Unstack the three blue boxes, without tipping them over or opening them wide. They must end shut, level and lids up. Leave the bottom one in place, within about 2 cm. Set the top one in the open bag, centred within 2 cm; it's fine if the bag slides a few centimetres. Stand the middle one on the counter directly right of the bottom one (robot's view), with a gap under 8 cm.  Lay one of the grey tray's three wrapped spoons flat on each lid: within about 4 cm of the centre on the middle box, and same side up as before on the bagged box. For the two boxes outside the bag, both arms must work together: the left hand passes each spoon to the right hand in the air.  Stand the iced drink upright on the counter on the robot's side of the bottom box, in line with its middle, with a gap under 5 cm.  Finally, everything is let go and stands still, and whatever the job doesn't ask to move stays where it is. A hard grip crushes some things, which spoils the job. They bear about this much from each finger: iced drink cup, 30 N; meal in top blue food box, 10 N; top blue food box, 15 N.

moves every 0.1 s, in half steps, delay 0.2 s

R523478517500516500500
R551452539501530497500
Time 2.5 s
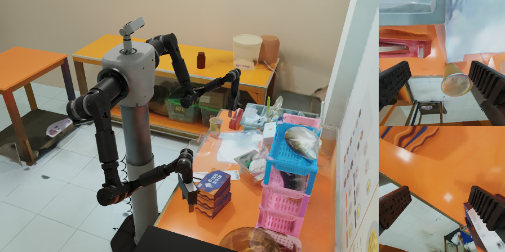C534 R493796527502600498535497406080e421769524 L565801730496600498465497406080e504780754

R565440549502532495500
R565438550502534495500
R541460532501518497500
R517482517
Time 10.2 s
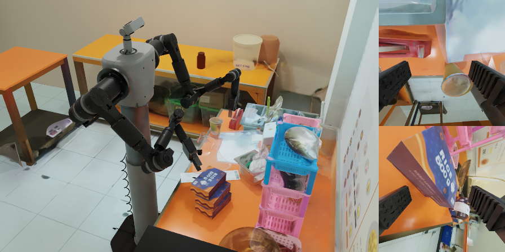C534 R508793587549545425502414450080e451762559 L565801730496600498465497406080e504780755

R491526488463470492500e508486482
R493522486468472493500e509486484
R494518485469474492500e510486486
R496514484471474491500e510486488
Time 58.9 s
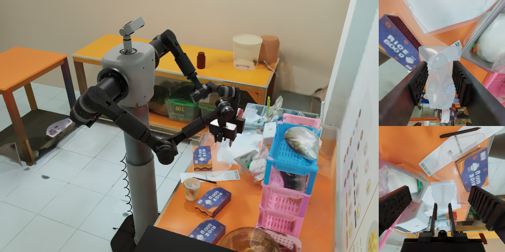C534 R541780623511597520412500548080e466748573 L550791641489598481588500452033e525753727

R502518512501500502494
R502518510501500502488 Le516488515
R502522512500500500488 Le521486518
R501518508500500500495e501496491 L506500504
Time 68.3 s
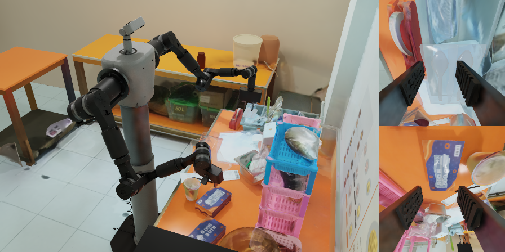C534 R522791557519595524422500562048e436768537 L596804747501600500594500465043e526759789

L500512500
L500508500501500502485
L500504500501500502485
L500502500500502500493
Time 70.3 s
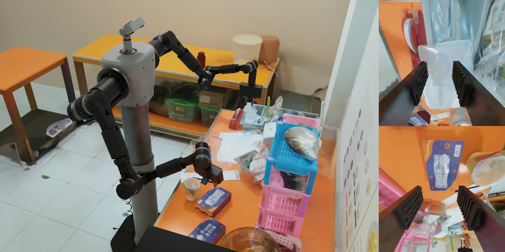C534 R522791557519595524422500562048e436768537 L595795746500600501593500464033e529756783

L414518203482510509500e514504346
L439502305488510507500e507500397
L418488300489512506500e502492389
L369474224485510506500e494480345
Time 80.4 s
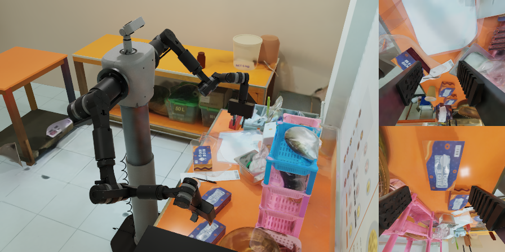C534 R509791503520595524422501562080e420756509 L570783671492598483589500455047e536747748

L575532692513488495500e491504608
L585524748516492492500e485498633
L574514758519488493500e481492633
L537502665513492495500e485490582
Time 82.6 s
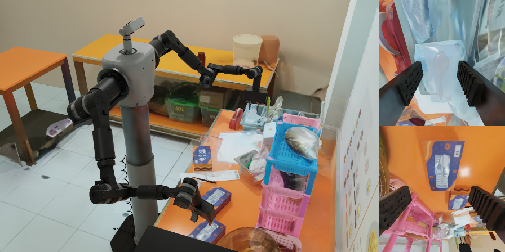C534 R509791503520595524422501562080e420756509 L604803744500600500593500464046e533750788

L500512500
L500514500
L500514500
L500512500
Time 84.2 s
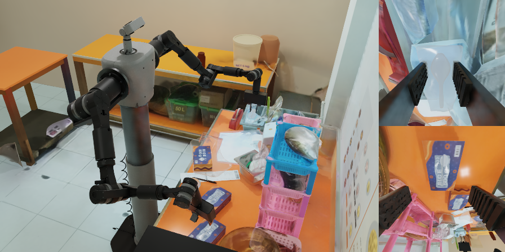C534 R509791503520595524422501562080e420756509 L604806744500600500593500464033e532752788

L449438448500512500500
L443434438499516498500
L440432435499516498500
L440434435498514501500
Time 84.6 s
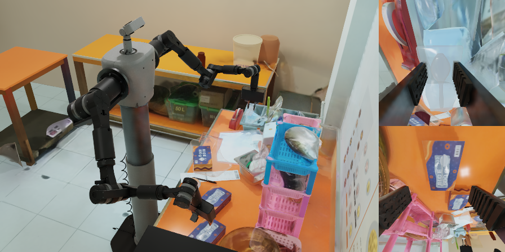C534 R509791503520595524422501562080e420756509 L595795736500600501591500458033e533751785

L440432435498516501500
L469460462499508498500
L494486485
hold
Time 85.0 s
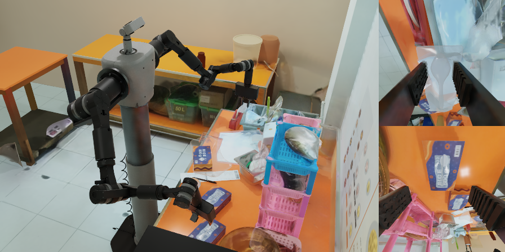C534 R509791503520595524422501562080e420756509 L585783725500600500587501450033e534751781

hold
L487520481503500501500e493512488
L448568434506500504500e474544452
L392620376508502505500e444582406
L336646326508506505500e410606371
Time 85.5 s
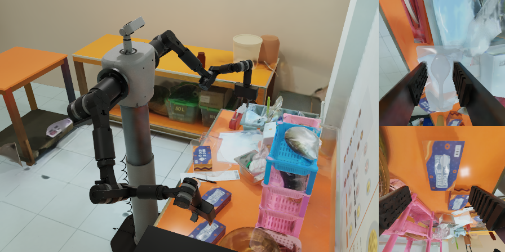C534 R509791503520595524422501562080e420756509 L582786721500600502587501450033e532754776

L293636297504506505500e382606354
L273602289497506503500e364590350
L280558308490504502500e363566365
L316522342487502500500e380542393
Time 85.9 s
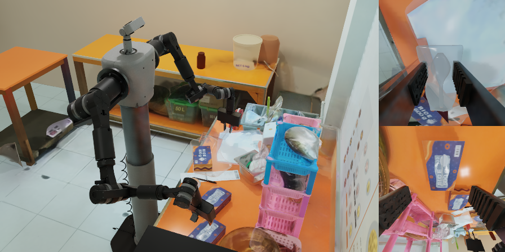C534 R509791503520595524422501562080e420756509 L550812687500600508587504450033e515772753

L384504404490502502500e423520437
L449500459e467508474
L488500490
hold
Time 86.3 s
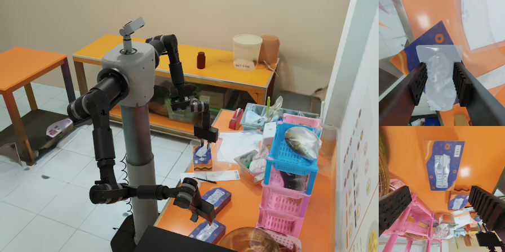C534 R509791503520595524422501562080e420756509 L519817659501600501586500449033e495780733

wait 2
L500508500
L500518500
L499522503
L499522503
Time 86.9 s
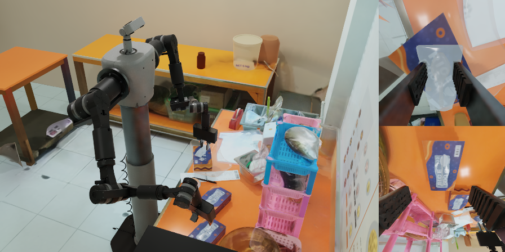C534 R509791503520595524422501562080e420756509 L518818659500600501586500449033e494781733

L498512501500500500517
L501504502500500500517
L500500500500500500507
hold
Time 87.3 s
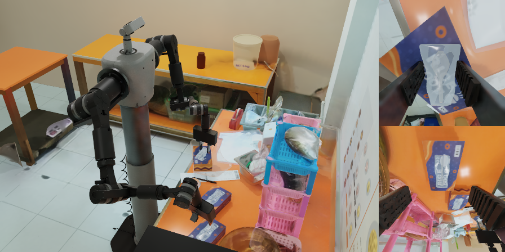C534 R509791503520595524422501562080e420756509 L518822659500600501586500449046e493781734

hold
hold
L500486500500500500512
L500470500500500500512
L517446511500500500510
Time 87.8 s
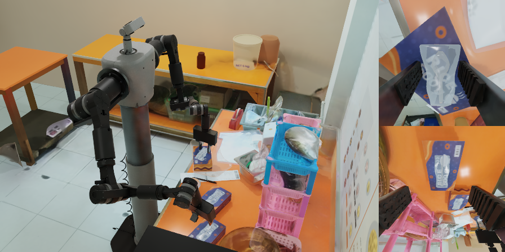C534 R509791503520595524422501562080e420756509 L518821659500600501586500449054e494781734

L532430522500500500506
L539424524497500499508
L539424526497500499506
L539426526499500498508e552470502
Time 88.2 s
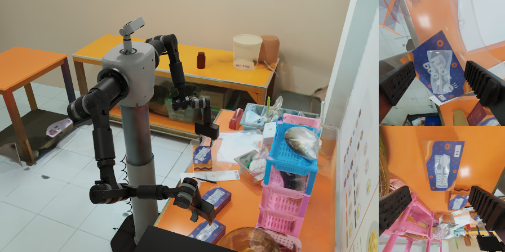C534 R509791503520595524422501562080e420756509 L521810662500600501586501449069e497779732

L541422525499498498506e556464503
L529452515
L509486501
hold
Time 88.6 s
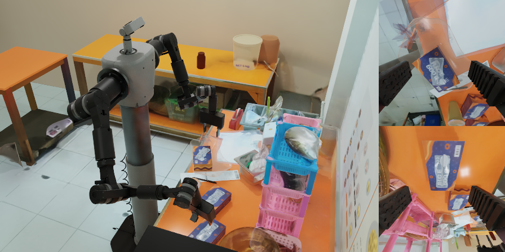C534 R509791503520595524422501562080e420756509 L530794668501600501586500449079e506774732

hold
hold
hold
hold
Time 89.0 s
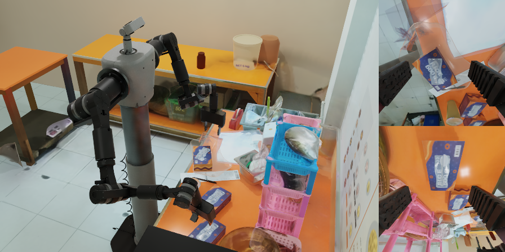C534 R509791503520595524422501562080e420756509 L530794668501600501586500449079e507773732

hold
hold
hold
hold
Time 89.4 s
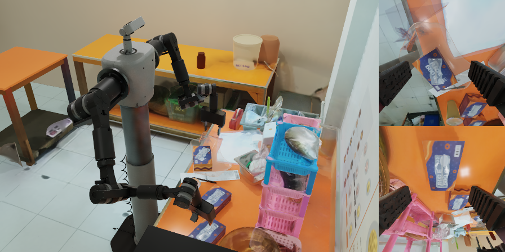C534 R509791503520595524422501562080e420756509 L530794668501600501586500450079e507773732

hold
hold
hold
hold
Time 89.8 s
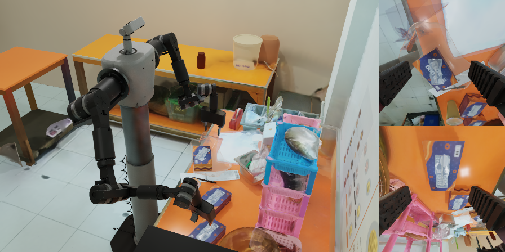C534 R509791503520595524422501562080e420756509 L530794668501600501586500450079e507773732

done
